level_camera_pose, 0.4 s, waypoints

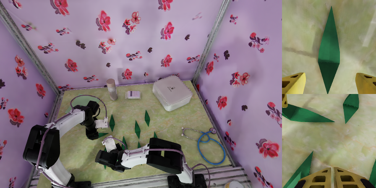R -174 862 304, -32 64 70, 88 -7 47, 0. L -286 842 384, 2 100 0, 27 0 -96, 58. Camera 902, 0 77 64, 100 0 0
R456715326468564570588493547000 L429711346502600500527500404058

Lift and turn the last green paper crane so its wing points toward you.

R453711327464559572589498546000 L428711346500600501524501403058
